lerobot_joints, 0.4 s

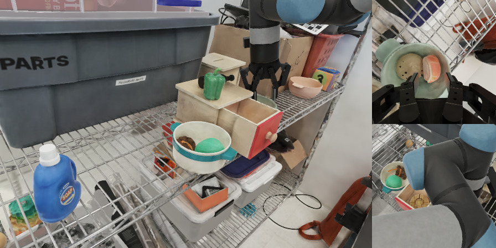R joints -206 -42 75 -118 -103 19, 686 -247 78, -18 -18 -97, -68 -69 25, 44. Camera 360 371 346, 62 -60 -51, -65 -75 9
{"j1.pos": -205.8, "j2.pos": -42.0, "j3.pos": 74.7, "j4.pos": -117.9, "j5.pos": -103.4, "j6.pos": 19.5, "grip.pos": 51}

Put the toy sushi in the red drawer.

{"j1.pos": -205.7, "j2.pos": -40.5, "j3.pos": 76.4, "j4.pos": -123.2, "j5.pos": -103.9, "j6.pos": 11.4, "grip.pos": 52}
